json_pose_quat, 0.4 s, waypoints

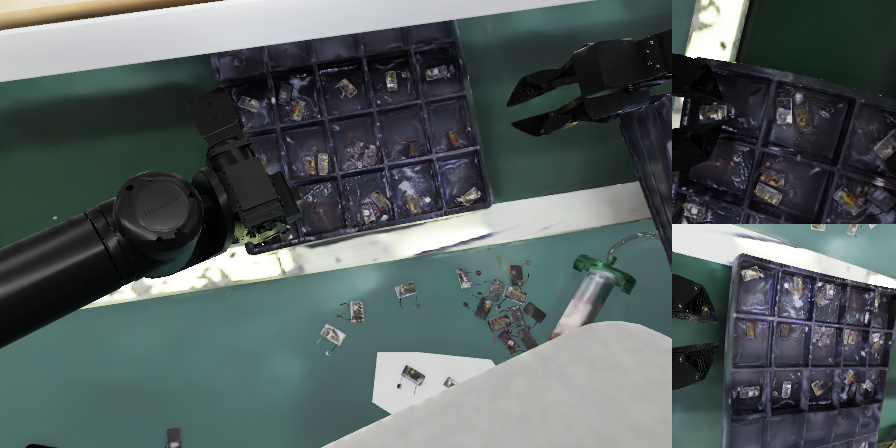R 518 -253 153, 25 49 -84, 94 10 34, 20. L 450 84 66, 23 -8 -97, 25 -96 13, 20. Camera 151 50 861, 33 -5 -94, -16 -99 0
{"right": {"position": [0.518, -0.253, 0.153], "rotation": [0.064, -0.608, -0.740, -0.280], "gripper": 0.020}, "left": {"position": [0.450, 0.084, 0.066], "rotation": [0.053, 0.984, 0.132, 0.109], "gripper": 0.020}}

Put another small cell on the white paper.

{"right": {"gripper": 0.019}, "left": {"position": [0.449, 0.084, 0.058], "rotation": [0.053, 0.984, 0.131, 0.108], "gripper": 0.019}}
